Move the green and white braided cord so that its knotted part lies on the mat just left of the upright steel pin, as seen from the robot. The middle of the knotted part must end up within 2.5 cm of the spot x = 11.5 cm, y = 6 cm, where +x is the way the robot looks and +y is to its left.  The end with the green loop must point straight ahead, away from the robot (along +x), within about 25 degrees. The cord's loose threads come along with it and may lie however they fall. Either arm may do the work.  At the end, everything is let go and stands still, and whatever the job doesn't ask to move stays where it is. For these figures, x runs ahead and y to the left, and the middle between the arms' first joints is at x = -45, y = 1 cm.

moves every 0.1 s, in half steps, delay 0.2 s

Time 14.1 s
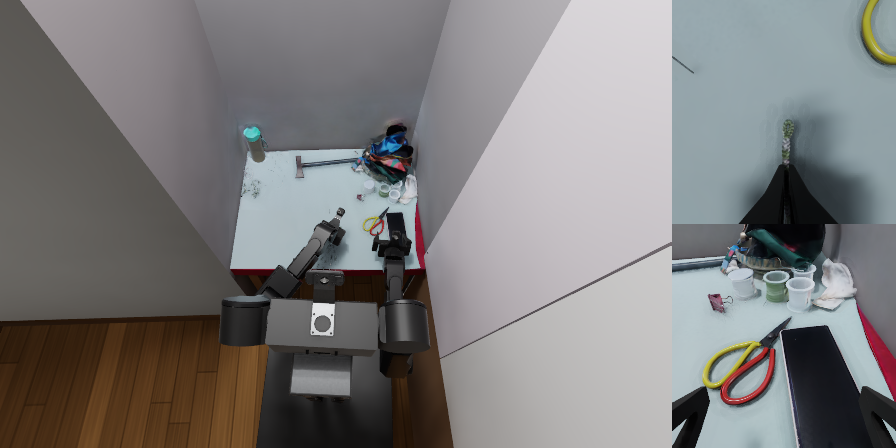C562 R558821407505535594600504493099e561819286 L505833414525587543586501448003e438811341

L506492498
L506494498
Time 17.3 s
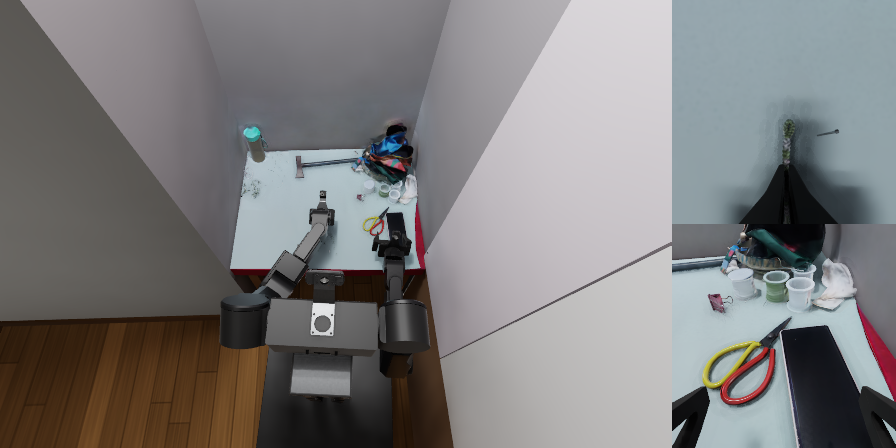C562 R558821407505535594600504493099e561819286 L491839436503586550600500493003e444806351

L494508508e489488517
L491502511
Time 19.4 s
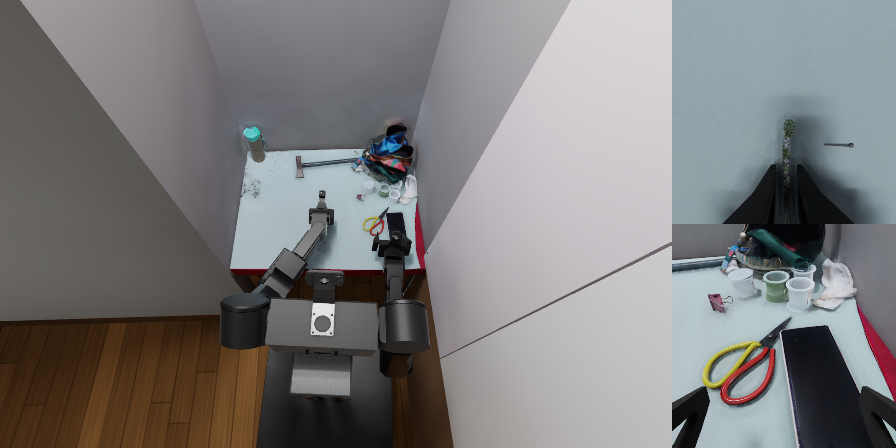C562 R558821407505535594600504493099e561819286 L491840438503587550600499494014e443805353

hold
L500486498
L500472494
L497438484510500499507
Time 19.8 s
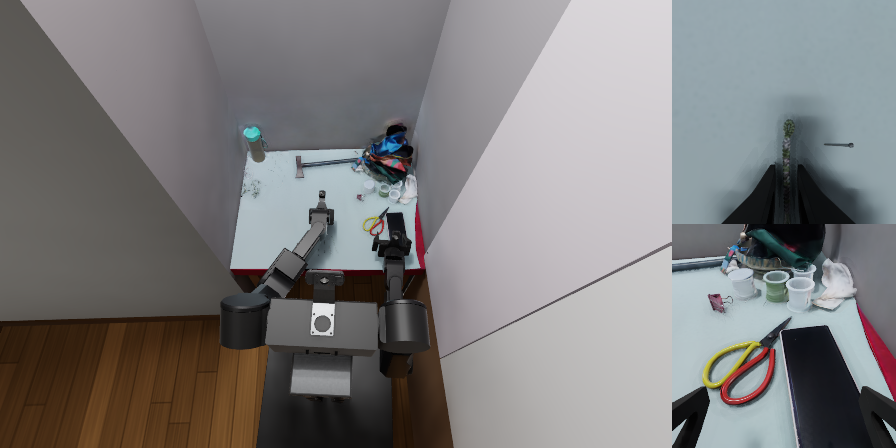C562 R558821407505535594600504493099e561819286 L490840437503588548600499495014e443804353

L499408474518502499507
L498404458524504497528
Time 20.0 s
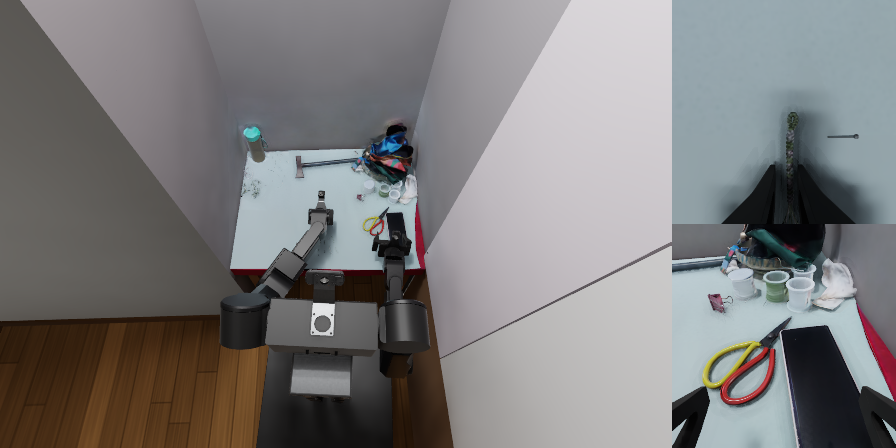C562 R558821407505535594600504493099e561819286 L489836436502587549600500496017e441804353

L495422444528504496524
L497460454516504497515
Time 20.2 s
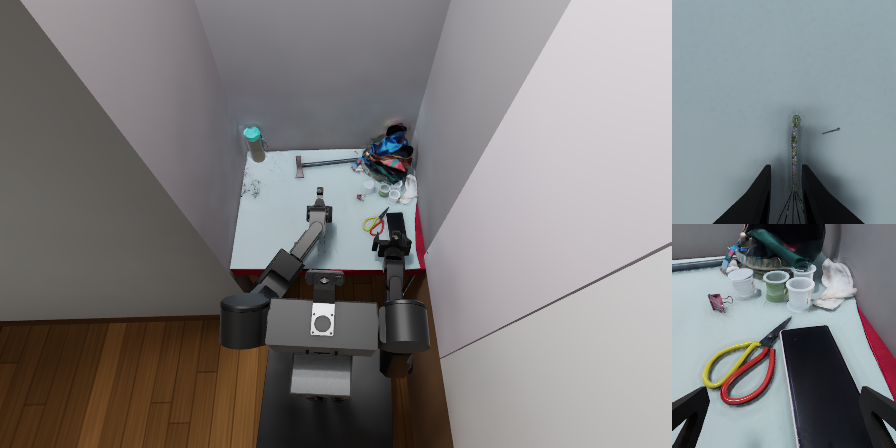C562 R558821407505535594600504493099e561819286 L488824433502581558600500495036e438806351

L505484476506502498500e485506489
L506494494
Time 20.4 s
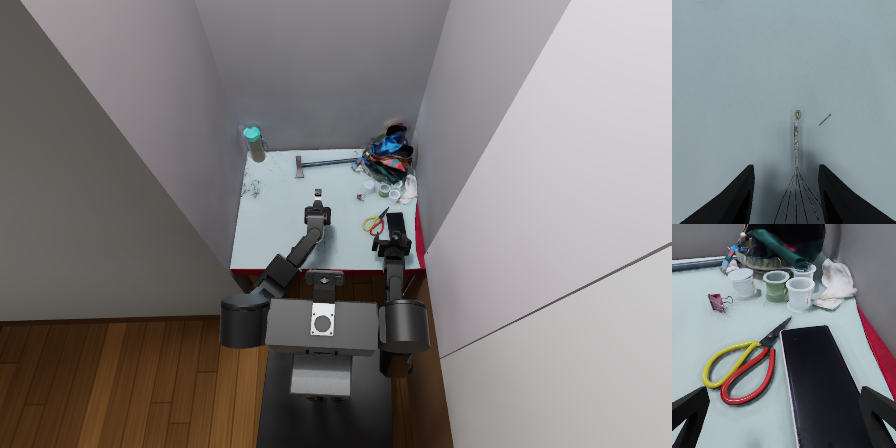C562 R558821407505535594600504493099e561819286 L487821429504579561600500495044e436807348

L504496498
L502494500
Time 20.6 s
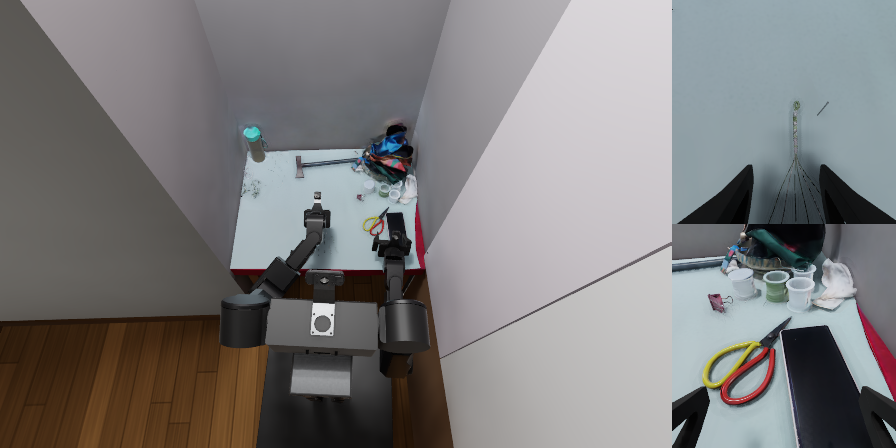C562 R558821407505535594600504493099e561819286 L487822428503579561600500495044e435807348

L504494500
L504494500
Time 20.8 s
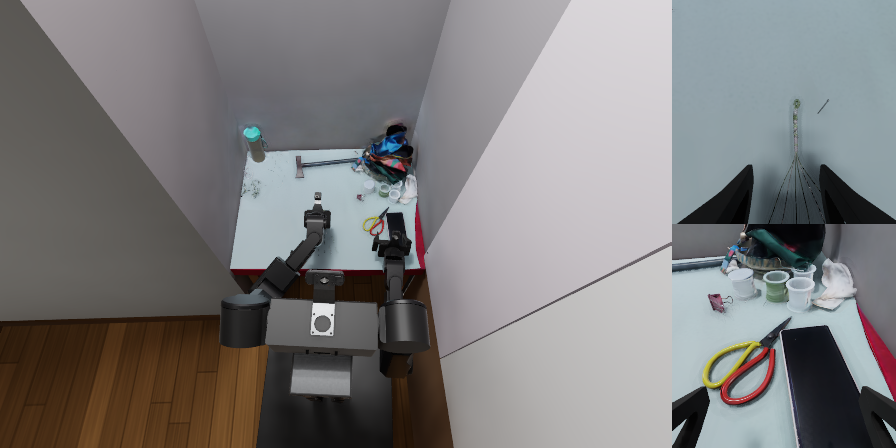C562 R558821407505535594600504493099e561819286 L487822428503579561600500495044e435807348

L502496500
hold
hold
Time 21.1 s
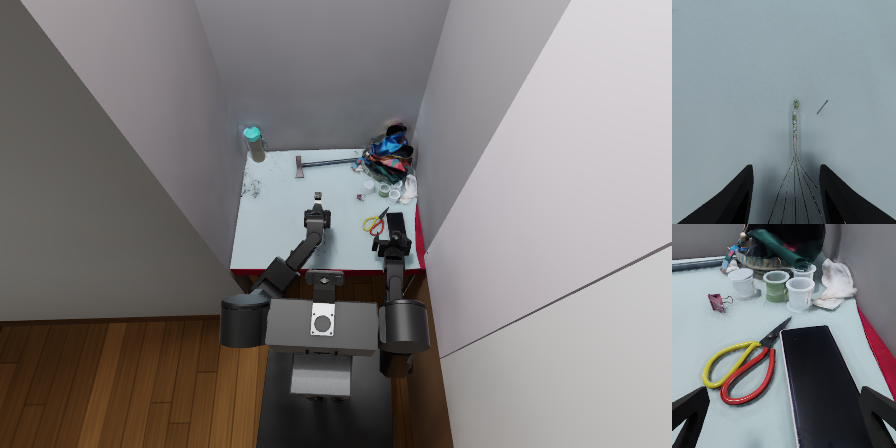C562 R558821407505535594600504493099e561819286 L487821428503579561600500495044e435807348

hold
hold
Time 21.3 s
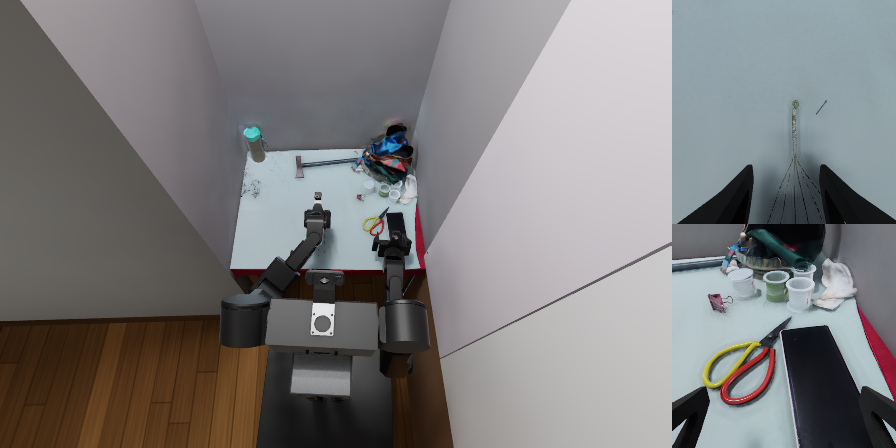C562 R558821407505535594600504493099e561819286 L488821428504579561600500495044e435807348

hold
hold
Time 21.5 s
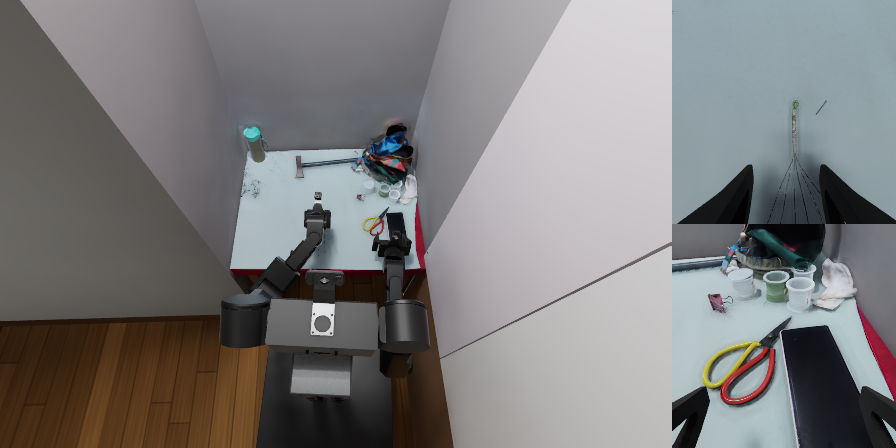C562 R558821407505535594600504493099e561819286 L488821428504579561600500495044e435807348

hold
hold
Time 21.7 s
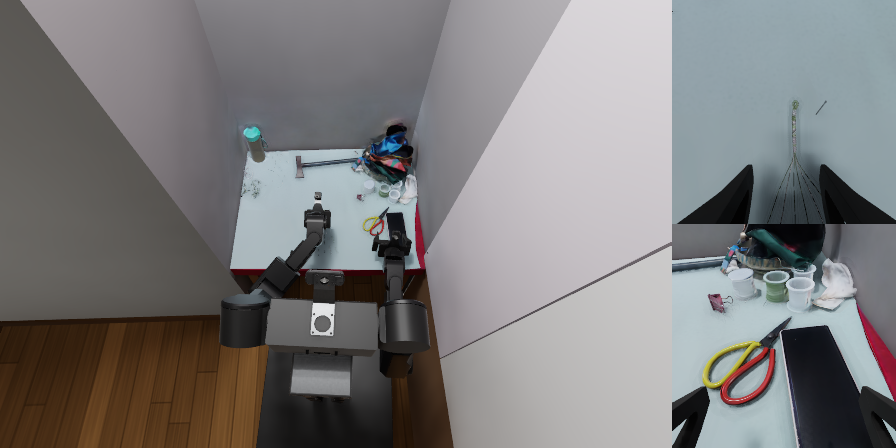C562 R558821407505535594600504493099e561819286 L488821428504579561600500495044e435807348

hold
hold
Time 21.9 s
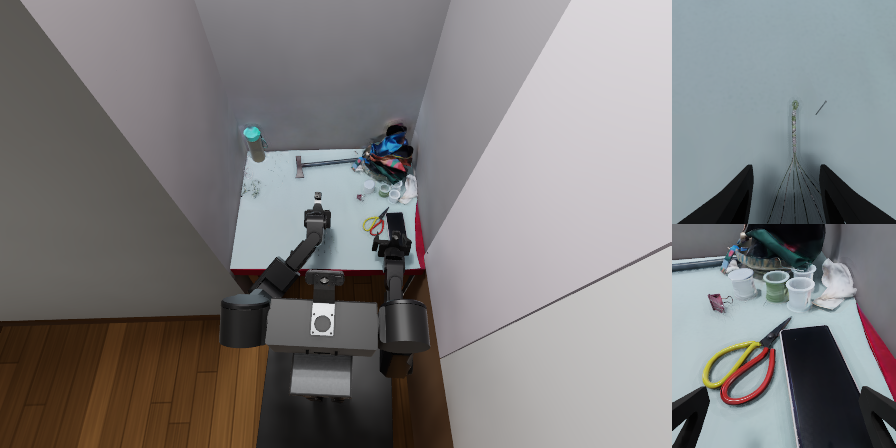C562 R558821407505535594600504493099e561819286 L488821428504579561600500495044e435807348

hold
hold
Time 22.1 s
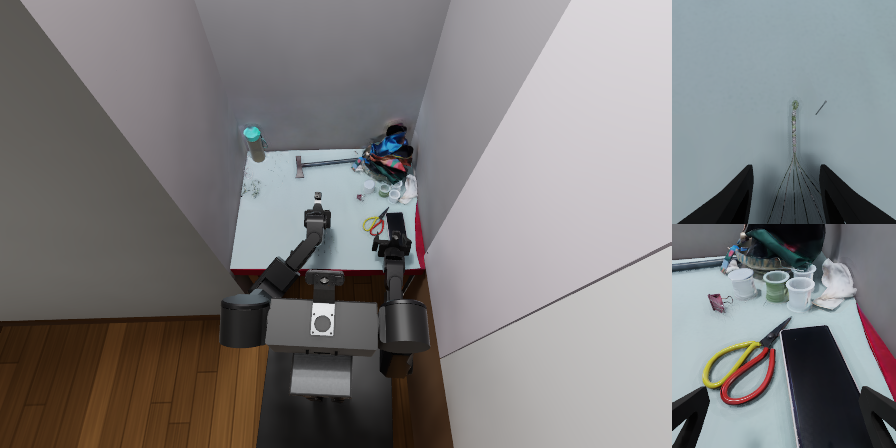C562 R558821407505535594600504493099e561819286 L488821428504579561600500495044e435807348

hold
hold
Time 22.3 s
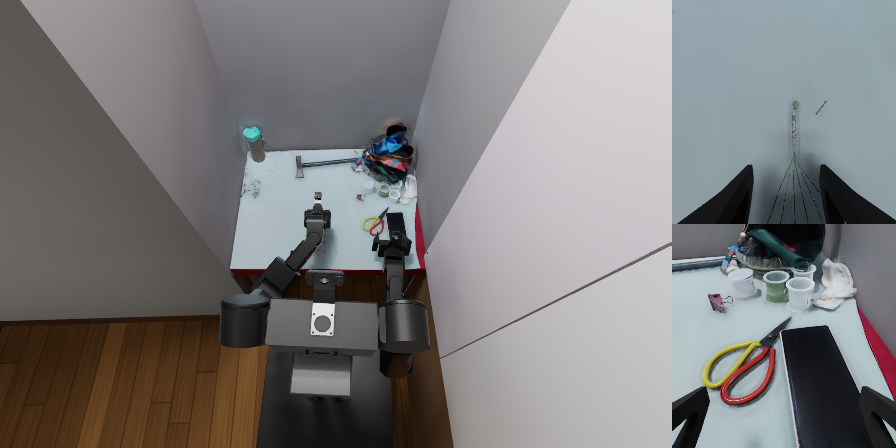C562 R558821407505535594600504493099e561819286 L488821428504579561600500495044e435807348

done
